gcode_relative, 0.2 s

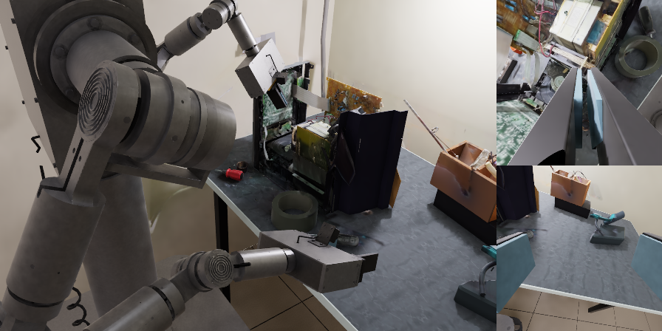R 310 -406 212, 93 0 -38, 10 -96 26, 82. L 504 73 262, 37 -31 -87, -82 -56 -15, 4. Camera -144 -791 768, 45 71 -55, 84 -53 0

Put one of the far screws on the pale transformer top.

T2 G91 G1 X28.0 Y-26.1 Z-6.7 A-4.2 B0.0 C5.5 S1.2
